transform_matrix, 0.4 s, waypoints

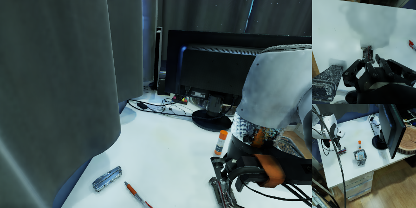R 464 343 79, -1 0 -100, 36 93 0, 34. Camera 298 627 448, 83 -31 -47, -33 -94 4
matrix: -0.933 0.360 -0.006 0.464 0.360 0.933 -0.002 0.343 0.005 -0.004 -1.000 0.079; gripper: 0.034

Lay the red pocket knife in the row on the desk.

matrix: -0.927 0.375 -0.007 0.454 0.375 0.927 -0.002 0.347 0.005 -0.004 -1.000 0.024
